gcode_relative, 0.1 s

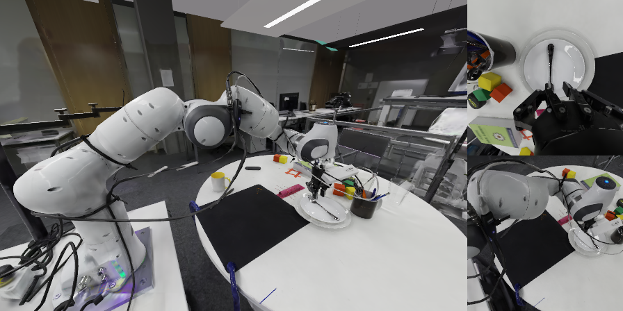R 793 -139 88, 14 -2 -99, -97 22 -14, 34. Camera 171 -494 538, 43 82 -37, 88 -47 -3

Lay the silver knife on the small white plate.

G91 G1 X-5.6 Y5.3 Z-0.3 A0.1 B0.2 C-0.8 S33.7
